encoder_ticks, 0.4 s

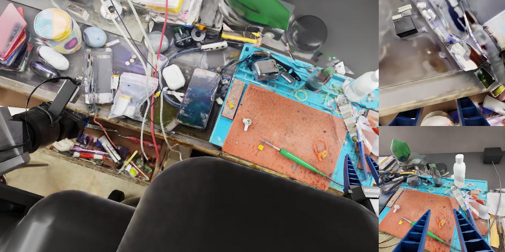R joints 54 -48 -16 -144 122 -20 84, 271 -285 170, 80 29 -53, 26 -96 -14, 40. L joints 19 69 -33 -111 -163 -24 -132, 216 360 -61, 46 -10 -88, -21 -98 0, 44. Camera 130 21 834, 16 5 -99, 30 -95 0
2657,1498,1866,406,3436,1822,3005,40,2264,2837,1676,783,193,1779,551,44

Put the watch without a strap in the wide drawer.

2657,1498,1866,406,3436,1822,3005,40,2264,2837,1677,784,193,1779,551,54
